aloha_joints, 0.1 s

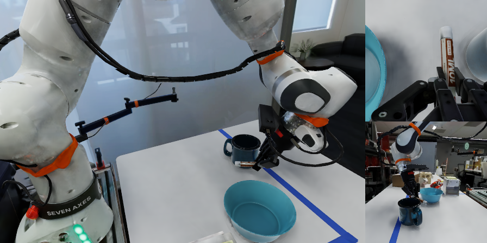R joints -13 36 5 -106 14 118 20, 529 -15 65, -35 33 -88, 64 77 3, 17. Camera 119 -426 515, 32 83 -46, 92 -39 -6
[-0.233, 0.625, 0.091, -1.849, 0.245, 2.052, 0.357, 0.19]

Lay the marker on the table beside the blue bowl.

[-0.227, 0.732, 0.076, -1.742, 0.243, 2.014, 0.415, 0.00]
